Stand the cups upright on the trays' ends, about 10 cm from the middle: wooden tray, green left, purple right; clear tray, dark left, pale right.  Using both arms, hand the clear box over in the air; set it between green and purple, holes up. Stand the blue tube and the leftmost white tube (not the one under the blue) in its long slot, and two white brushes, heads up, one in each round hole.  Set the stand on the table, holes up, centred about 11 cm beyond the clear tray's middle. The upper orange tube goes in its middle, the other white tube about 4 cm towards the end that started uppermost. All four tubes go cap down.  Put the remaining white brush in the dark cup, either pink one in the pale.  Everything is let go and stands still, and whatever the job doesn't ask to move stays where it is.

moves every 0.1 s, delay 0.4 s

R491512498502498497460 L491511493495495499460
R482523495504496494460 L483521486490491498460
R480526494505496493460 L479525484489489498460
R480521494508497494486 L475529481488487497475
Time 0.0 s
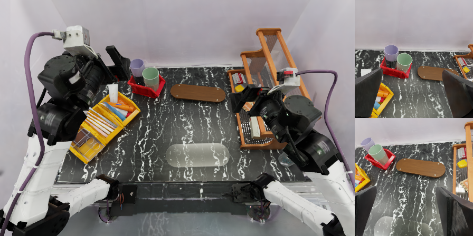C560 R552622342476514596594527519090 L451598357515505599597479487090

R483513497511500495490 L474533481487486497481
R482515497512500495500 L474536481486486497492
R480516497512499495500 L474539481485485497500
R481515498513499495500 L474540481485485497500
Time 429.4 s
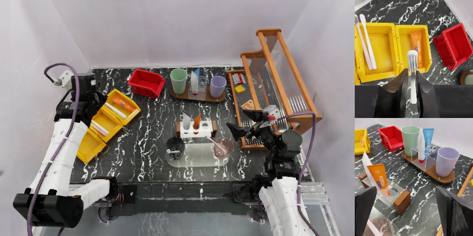C560 R555657342440495580580500560090 L421649362460552575567461563007

L537475517515499503494
L528477514513498502494
L528474514514498501494
L530470514514499501494
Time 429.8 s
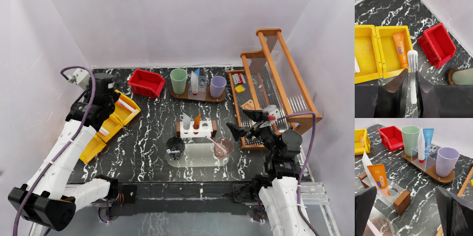C560 R555657342440495580580500560090 L432645364461542582572459556007

L538469516515501501494
L533471515513501500494
L532469514514500500494
L533467514514501501494
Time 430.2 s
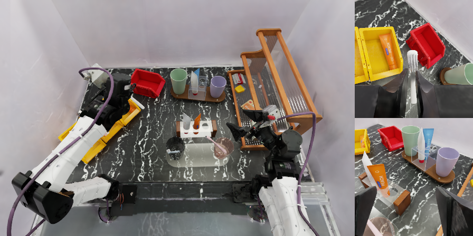C560 R555657342440495580580500560090 L443644368462535586576459551007

L540465516515502502494
L533469513512502502494
L533469513512502502494
L535467513513502501494
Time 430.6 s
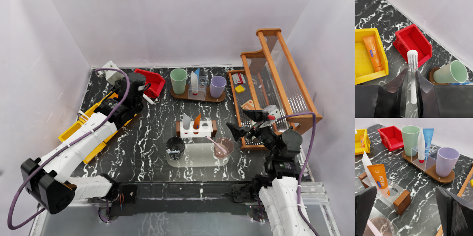C560 R555657342440495580580500560090 L454641372464527590579457544007

L542465514514503501494
L536470511512503501494
L535470511512503501494
L536468511512503501494
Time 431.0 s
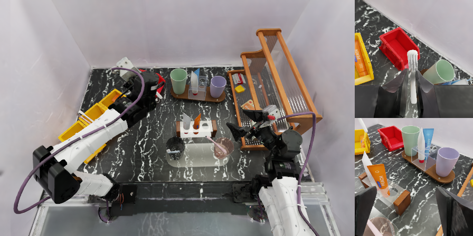C560 R555657342440495580580500560090 L465638377467518593583458537007

L542465513513503501494
L536469510511503501494
L536471510511504501494
L537469510511504501494
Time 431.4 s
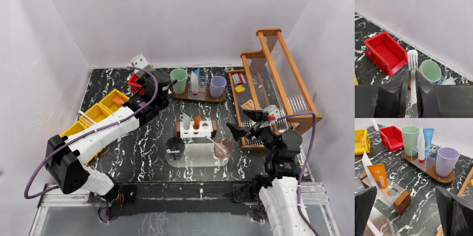C560 R555657342440495580580500560090 L478635381472508596586458529007

L544466512512505501494
L539471508511505501494
L538473508510505502494
L539473509510506502494
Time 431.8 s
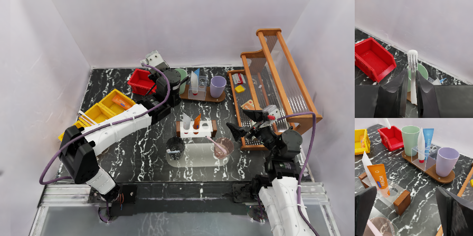C560 R555657342440495580580500560090 L487632385474501597588460524007

L545469513511507502494
L540473509509506502494
L542477510508508504494
L544478511508509505494
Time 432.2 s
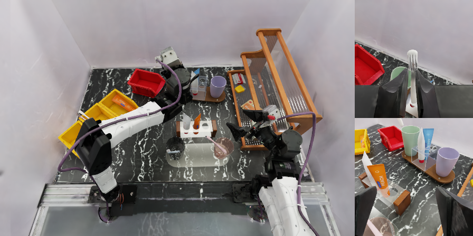C560 R555657342440495580580500560090 L498629389478494597591462518007

L549477514509510506494
L543481511507509505494
L542488514504510508494
L541491517502510510494
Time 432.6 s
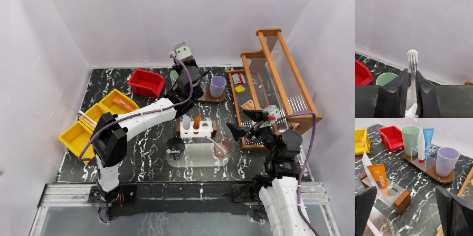C560 R555657342440495580580500560090 L508626394481487597593465514007

L545493523501511513494
L535497517500509512494
L527512520494509515494
L519521523490508518494
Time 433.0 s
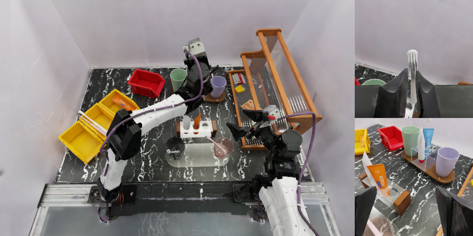C560 R555657342440495580580500560090 L519625400486482597595469508007

L514514521491507515494
L510519523490506515494
L508524520489506515494
L510523518490506513494
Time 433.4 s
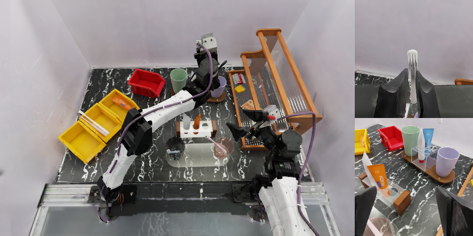C560 R555657342440495580580500560090 L527628406494484599598479503007

L509524513491505510494
L507521507494505507494
L506517503496504505494
L506511501498504503494
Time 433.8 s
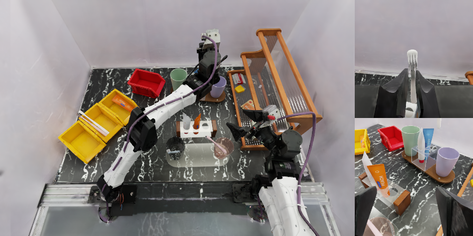C560 R555657342440495580580500560090 L528633413497492600600491503007

L505505501499504501494
L504504501500503500494
L503505501
L503503500
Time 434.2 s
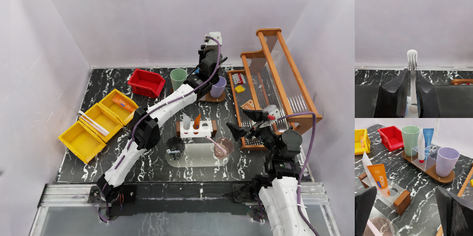C560 R555657342440495580580500560090 L529641415499498600600499501007

L503497500502503498494
L503488499503503497494
L502482499503503496494
L502480499503502496494
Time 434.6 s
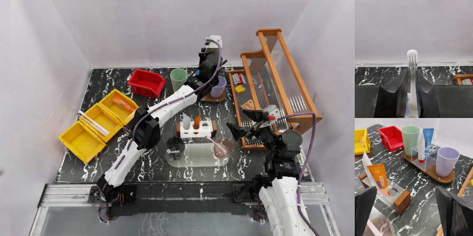C560 R555657342440495580580500560090 L529647416499501600600502501007

L501481499503502496494
L501481499503502496494
L501481499503502496494
L501481499503502496494
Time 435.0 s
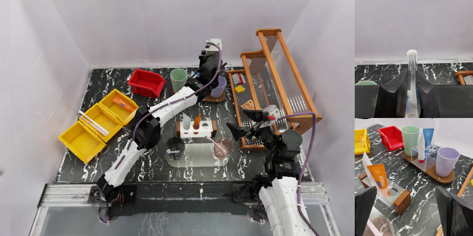C560 R555657342440495580580500560090 L530649416500502600600502500007

L501481499503502496494
L501481499503502496494
L501481499503502496494
L500482499503501497494
L500483498503501497494
L499483498503500497494
L499484498503500497494
L499485498503500497494
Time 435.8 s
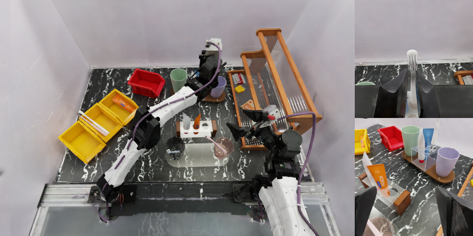C560 R555657342440495580580500560090 L530648416501501600600502499007

L499485498502500497494
L499485498502500497494
L499486498502500498494
L499486498
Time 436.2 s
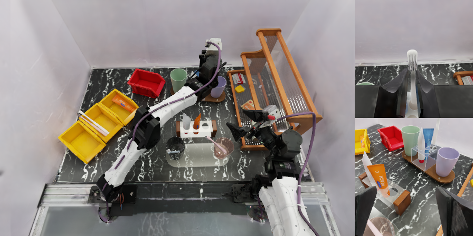C560 R555657342440495580580500560090 L530648416501501600600501499007

L499486498
L499487498502500498494
L499486498502500498494
L499487498
L499487498
L499487498
L501491498502501499494
L503495498502501500494
L505500497503502502494
L507505497502502504494
L507511497501502504494
L507512497501502504494
L506516498500502504494
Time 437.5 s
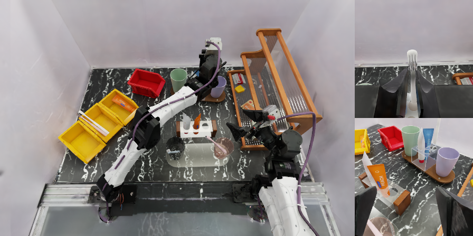C560 R555657342440495580580500560090 L530647416501499600600501499007

L507519498499502504494
L507518498499501504494
L507519499499501504494
L506527500498501504494
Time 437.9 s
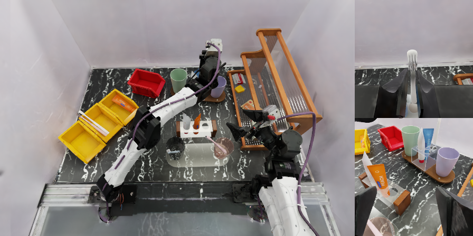C560 R555657342440495580580500560090 L531649416502498600600503499007

L505535501497501505494
L506542501495501505494
L506544501495501505494
L507543501495501504494
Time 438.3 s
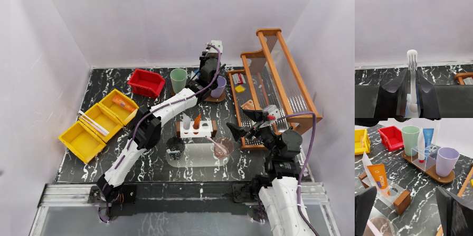C560 R555657342440495580580500560090 L531649417502497600600503498007

L507545501495501504494
L506542501496501504494
L506539500496501503494
L505536500497501502494
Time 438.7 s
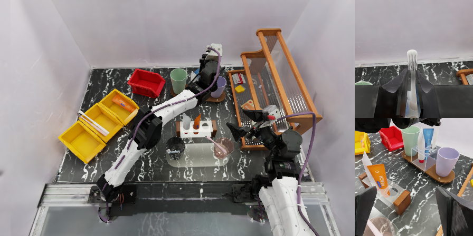C560 R555657342440495580580500560090 L531655417502499600600506498007

L505533500498501502494
L504532500
L504532500498501502494
L504532499497501502494
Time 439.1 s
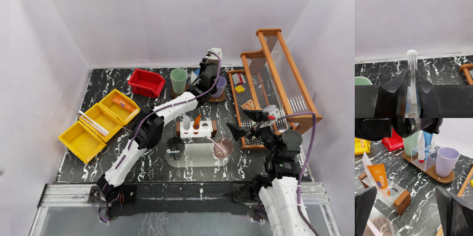C560 R555657342440495580580500560090 L531660417502501600600507498007

L504532499497501502494
L504530499497501502494
L504527500497501502494
L504525500498501502494
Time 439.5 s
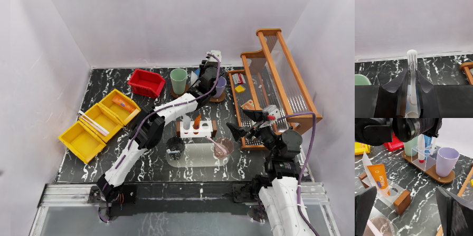C560 R555657342440495580580500560090 L531662417502500600600507498007

L504525500498501502494
L504525500497501502494
L504526500497501502494
L504526500497501503494
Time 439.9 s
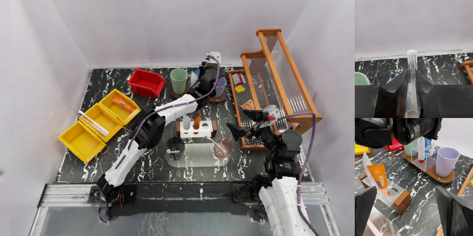C560 R555657342440495580580500560090 L531664417502501600600507498007

L503526500497501503494
L504526500497501502494
L503526500497501503494
L503525500497500503494
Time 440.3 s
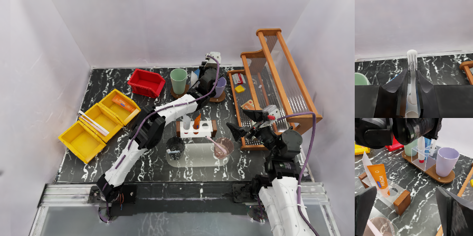C560 R555657342440495580580500560090 L531664417503500600600507497007

L503525500497500503494
L503525500497500503494
L503525500497500503494
L503524500497500502494
L503522499497500502494
L502516499
L501508498
L501506498
L501506498
L501506498
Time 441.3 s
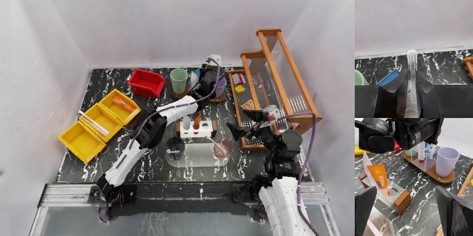C560 R555657342440495580580500560090 L531668417503502600600508497007

L501506498
L501506498
L501506498
L501504499
L500502500
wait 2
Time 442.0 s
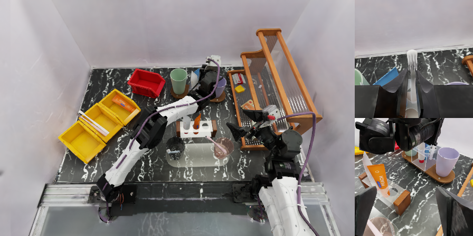C560 R555657342440495580580500560090 L531669417503503600600509497007

L502502499500500501494
L503503499
L503504499500500502494
L503504500500500503494
L504503500501500503494
L504501500501500504494
L504500499501500503494
L504500499501500503494
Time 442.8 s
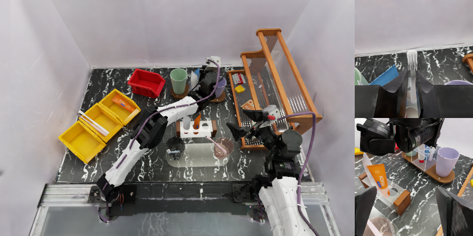C560 R555657342440495580580500560090 L531671417503503600600509497007

L503500499501500503494
L503500499
L503500499
L503500499
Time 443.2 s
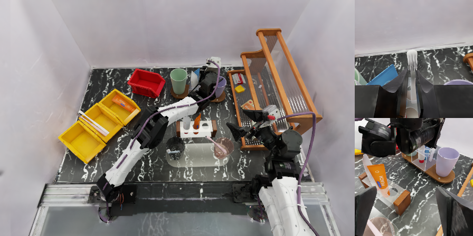C560 R555657342440495580580500560090 L532671417503503600599510497007

L503500499500500503522
L503500498500500503522
L503500499500500503519
L503498498
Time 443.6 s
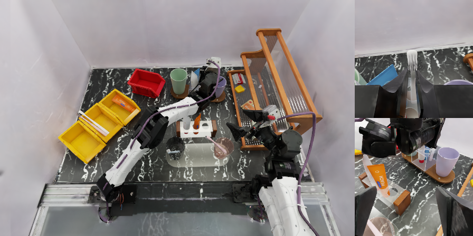C560 R555657342440495580580500560090 L532671417503502600599510497007

L503497498
L502496498
L503497498
L503496498
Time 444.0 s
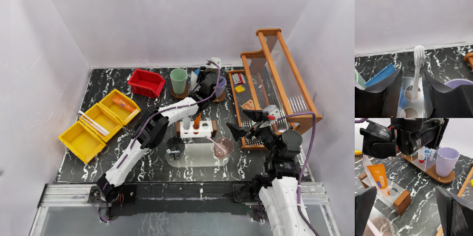C560 R555657342440495580580500560090 L532672417503503600599510497027

L503497498
L502494491
L502491484
L502484477
L501469473
L499441474504499498500
L497423476505499496500
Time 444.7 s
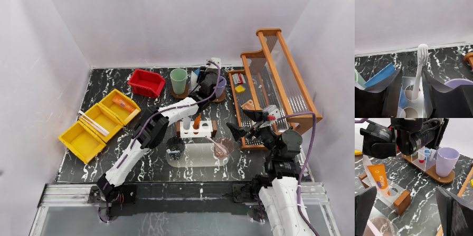C560 R555657342440495580580500560090 L532674417503504600599512497027

L494432483505498497500
L481436484500496497500
L469442483496493498500
L457456482492491498500
